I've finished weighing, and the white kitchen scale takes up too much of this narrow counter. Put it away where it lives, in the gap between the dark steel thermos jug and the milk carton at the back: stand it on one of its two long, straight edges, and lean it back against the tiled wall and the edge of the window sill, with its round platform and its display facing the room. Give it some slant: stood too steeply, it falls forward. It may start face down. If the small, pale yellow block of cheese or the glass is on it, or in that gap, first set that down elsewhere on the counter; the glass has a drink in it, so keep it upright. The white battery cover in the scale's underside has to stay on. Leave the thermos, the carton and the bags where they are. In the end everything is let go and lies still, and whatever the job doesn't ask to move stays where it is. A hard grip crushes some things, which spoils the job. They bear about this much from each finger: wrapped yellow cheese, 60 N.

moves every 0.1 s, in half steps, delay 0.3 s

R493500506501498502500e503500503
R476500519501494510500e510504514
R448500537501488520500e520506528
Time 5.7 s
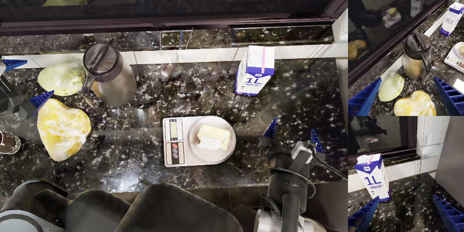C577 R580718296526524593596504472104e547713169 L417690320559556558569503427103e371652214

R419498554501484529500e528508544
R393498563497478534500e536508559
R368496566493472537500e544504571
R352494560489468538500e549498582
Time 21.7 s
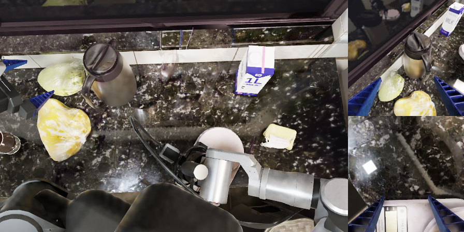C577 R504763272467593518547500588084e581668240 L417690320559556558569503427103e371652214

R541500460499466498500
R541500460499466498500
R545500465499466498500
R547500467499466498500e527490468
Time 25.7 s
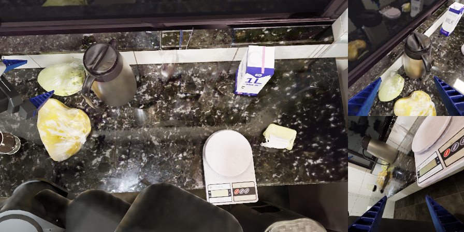C577 R528750232453525585554584505075e588671155 L417690320559556558569503427103e371652214

R539528498501522529494
R539528500501522529500
R537528500503520528494
R533526502504516524495
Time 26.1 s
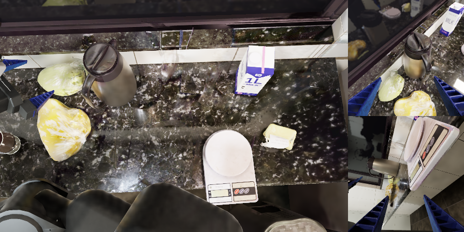C577 R535754232464514592533594499067e583681155 L417690320559556558569503427103e371652214

R529522501503512518500
R516512500500506508500e482514494
R513510501500506506500e481512492
R519510501501508510500
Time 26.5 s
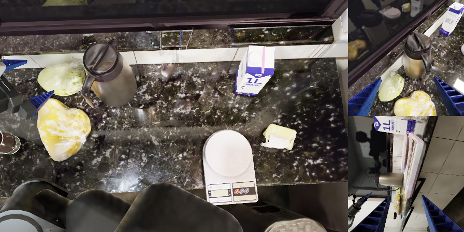C577 R542759232475505597514599499060e577690157 L417690320559556558569503427103e371652214

R519510501503508510500
R517510502502506508500
R513510503501506510500
R515508502500506508500
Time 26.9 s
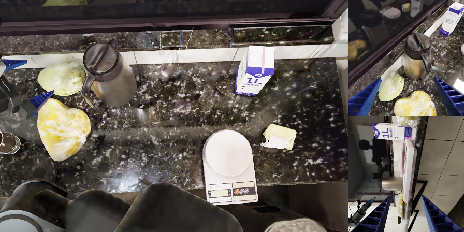C577 R545761232479502598507600499060e574694157 L417690320559556558569503427103e371652214

R513508501502506506500
R508504500e484508494
Re490502492
R506502500
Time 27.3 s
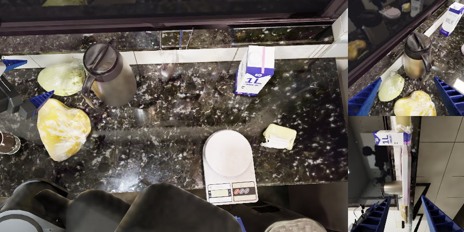C577 R547762232482500598501600500060e571697158 L417690320559556558569503427103e371652214

hold
hold
L501500502e499498502
L503500505499504504500e495492514
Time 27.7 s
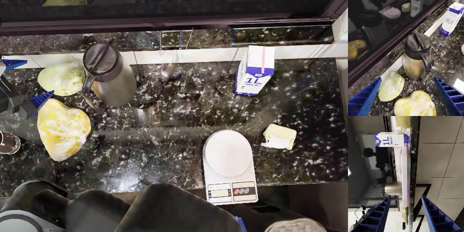C577 R548762233483499599500600501060e569698158 L417690320559556558569503427103e371651215

L509500510498508507500e491484527
L514500515497514511500e486476541
L519500518496518516500e485468554
L525498522496520518500e486462566
L532498527497522519500e489458577
L541500531495526522500e494456588
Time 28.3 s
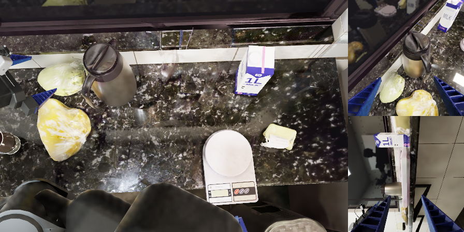C577 R548763233484500599500600500060e570698158 L420690322560561552562506422103e369648222

L552500532495530522500e502454601
L560500532495532522500e512454607
L570504529495534522500e523456610
L581506526497536521500e534458613
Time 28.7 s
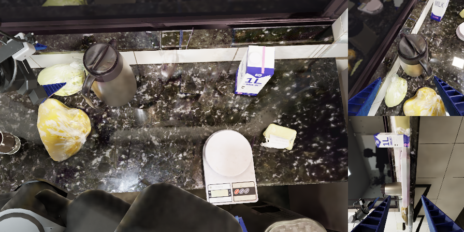C577 R548763233484500599500600500060e569698158 L428690327559571540546511412103e367639238

L590508520497536521500e547462614
L600512511497538521500e559468613
L607514505495538520500e570474610
L611518496494536518500e579480603
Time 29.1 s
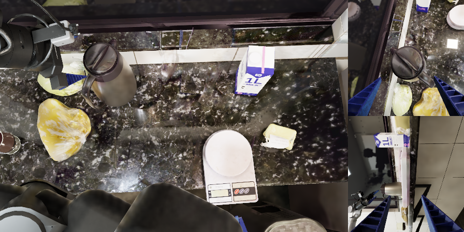C577 R548763233484500599500600500060e569698158 L443690333555580523521514403103e373631261

L614522484496536516500e587488593
L613524474497536513500e590494582
L609524467497536513500e594500573
L603526458495534512500e595504564
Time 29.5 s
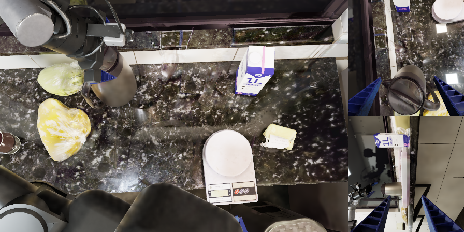C577 R548763233484500599500600500060e569698158 L466694332547588506492511401103e387626283

L597526454494530510500e590508553
L587526452494526508500e583512542
L574524451495524505500e575514532
L561520455495520505500e564512522
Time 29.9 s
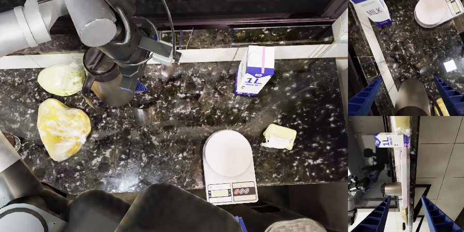C577 R548763233484500599500600500060e569698158 L488699325539592492466506406103e406625298

L548516463495516505500e554510517
L536512472497512503500e538508511
L520506482498506501500e520506505
L507502494e507502502
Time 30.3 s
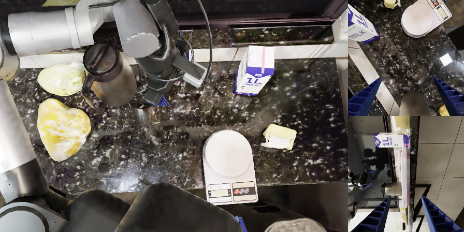C577 R548763233484500599500600500060e569698158 L503704315532593483451501413103e420628304

hold
hold
hold
hold
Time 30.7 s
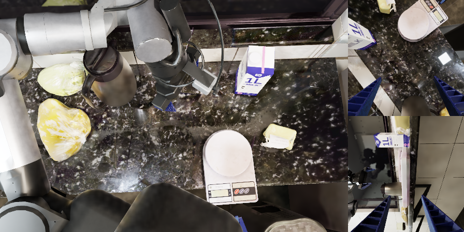C577 R548763233484500599500600500060e569698158 L506705312531593481448500415103e425629305

R491498529499504502500
R482498557499510502500
R485492545502508499500
R491494537
R497500542
R495498551
R495496545
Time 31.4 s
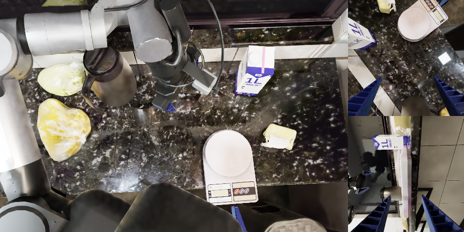C577 R545762241488500599499600500060e569698158 L506705312531593481447500415103e425629305

R497498530
R498498517
R499498513
R500498508500500500460
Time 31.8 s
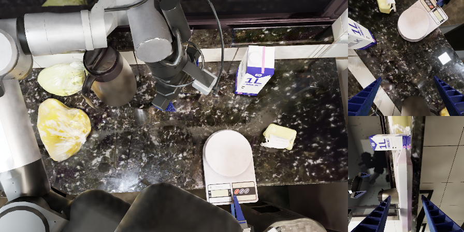C577 R544763249488500599500600500060e569700161 L506705312531593481447500415103e425629305

R501498504500500500460
R501500502500500500460
R501500502500500500473
R500500500500500500480
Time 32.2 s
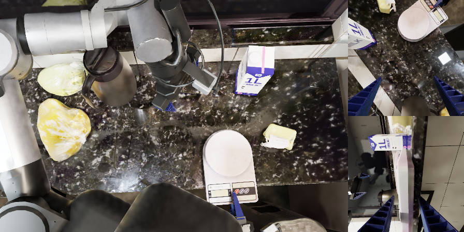C577 R544762251489500599499600500037e569700162 L506705312531593481447500415103e425629305

R500500500500500500480
R500500500500500500480
R500488500
R501476502
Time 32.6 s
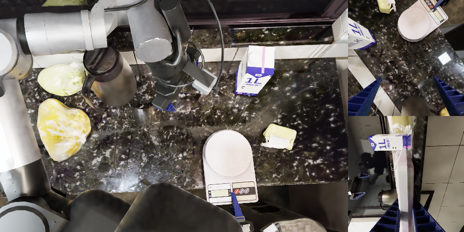C577 R544762251489500599499600499021e570700161 L506705312531593481447500415103e425629305

R500468500
R501464502
R500478500
R499488502e494498491
R498494501
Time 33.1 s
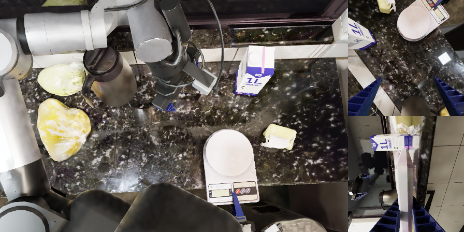C577 R544759251489501599499600498021e571697159 L506705312531593481447500415103e425629305

R501494502
R501494502
R499494502
R498496501
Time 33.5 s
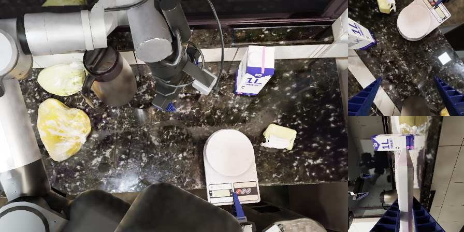C577 R544757251489501599499600498021e572696158 L506705312531593481447500415103e425629305

hold
hold
hold
hold
R500476500509494487490
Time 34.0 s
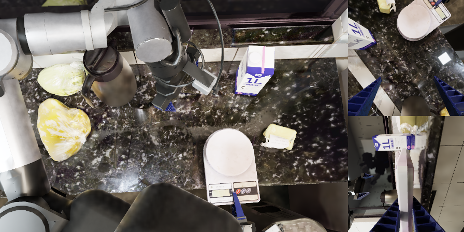C577 R544757251489501599499600499021e572696158 L506705312531593481447500415103e425629305

R500454500518488475490
R497448513521486470490
R490456523519484470490
R482466540519484470490
R478476551519486470490
R476478558519486470490
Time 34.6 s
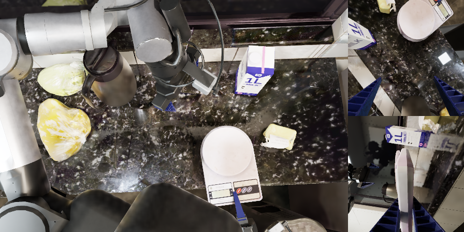C577 R543749252480492598516598511021e575694159 L506705312531593481447500415103e425629305

R476480558519484470490
R476480558519484470490
R475480560519486470490
R474480559519486470490
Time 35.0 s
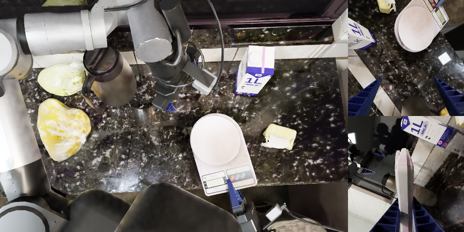C577 R538743262466485593534590527021e578696165 L506705312531593481447500415103e425629305

R474478559519484470490
R477480560519484470490
R475480560521486470490
R472482559521486470490
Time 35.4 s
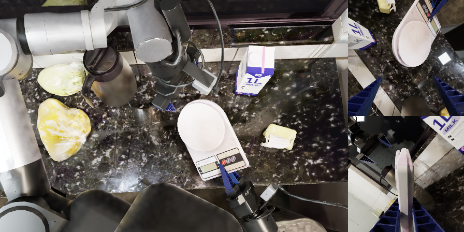C577 R532739273452481586548576544021e580698174 L506705312531593481447500415103e425629305

R474480557519486470490
R474480559519486470490
R474480559519484470490
R474482559519484470490
